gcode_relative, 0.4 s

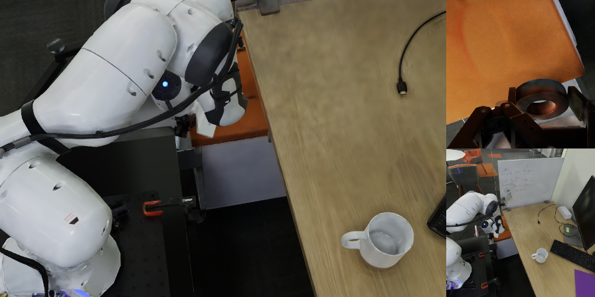R 463 -247 -174, 31 -16 -94, -83 43 -35, 64. Camera -329 -210 1121, 47 -7 -88, -16 -99 0

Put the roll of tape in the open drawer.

G91 G1 X4.9 Y17.3 Z-16.2 A-6.0 B3.8 C15.8 S23.6
